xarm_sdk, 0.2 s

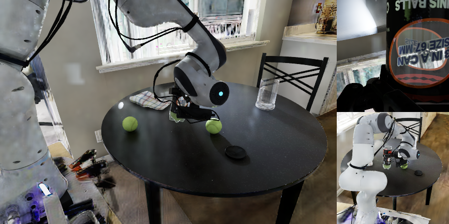R 608 19 157, 40 85 -33, -85 48 21, 73. Camera 10 -572 490, 59 67 -46, 74 -67 -4
arm.set_servo_cartesian([608.5, 18.7, 157.1, 147.1, 66.9, -150.4])
arm.set_gripper_position(706)

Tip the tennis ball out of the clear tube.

arm.set_servo_cartesian([568.9, 11.2, 160.8, 128.5, 48.6, -168.4])
arm.set_gripper_position(313)
